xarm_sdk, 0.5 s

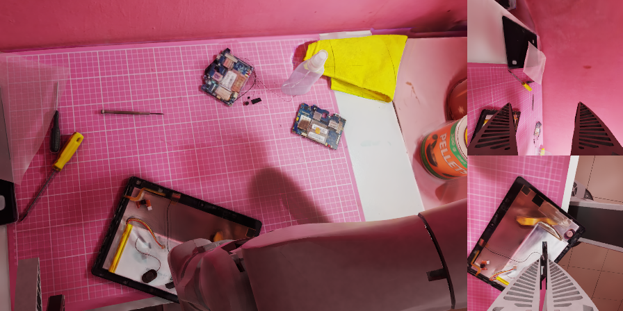R 333 85 50, -2 14 -99, -99 -16 0, 9. L 360 254 180, 93 -2 -36, 36 -1 93, 119. Camera 370 124 739, 21 -21 -96, -16 -97 18
right.set_servo_cartesian([332.9, 84.9, 50.5, 179.9, 8.0, -80.9])
right.set_gripper_position(64)
left.set_servo_cartesian([360.1, 253.9, 180.0, 111.2, -0.1, 89.0])
left.set_gripper_position(843)

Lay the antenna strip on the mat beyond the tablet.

right.set_servo_cartesian([408.8, 29.9, 65.5, 180.2, 8.5, -95.9])
right.set_gripper_position(38)
